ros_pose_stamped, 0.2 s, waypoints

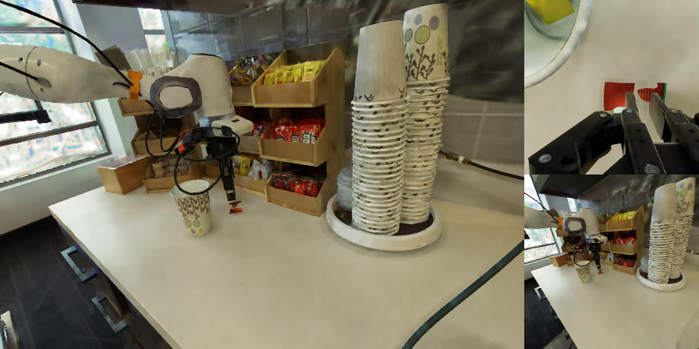R 588 -14 34, -1 0 -100, 64 77 -1, 19. Camera 202 -516 338, 66 64 -38, 66 -74 -12
pose: {position: {x: 0.5880, y: -0.0137, z: 0.0342}, orientation: {x: -0.342, y: -0.940, z: 0.003, w: 0.005}}
gripper: {position: 0.0192}

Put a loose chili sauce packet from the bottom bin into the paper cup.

pose: {position: {x: 0.5920, y: -0.0166, z: 0.0193}, orientation: {x: -0.346, y: -0.938, z: 0.003, w: 0.003}}
gripper: {position: 0.0189}
